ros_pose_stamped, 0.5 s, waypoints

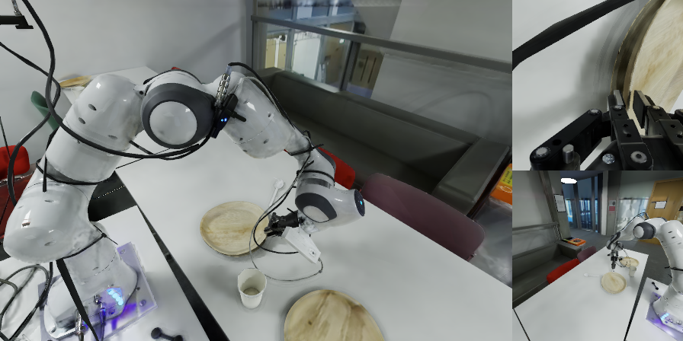R 477 -133 49, -32 60 -74, -48 57 67, 17. Camera 100 -527 747, 49 62 -62, 80 -61 2
pose: {position: {x: 0.4773, y: -0.1332, z: 0.0489}, orientation: {x: 0.296, y: -0.883, z: -0.358, w: 0.063}}
gripper: {position: 0.0168}

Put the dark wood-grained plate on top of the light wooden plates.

pose: {position: {x: 0.4962, y: -0.2024, z: 0.0870}, orientation: {x: 0.446, y: -0.817, z: -0.336, w: 0.146}}
gripper: {position: 0.0250}
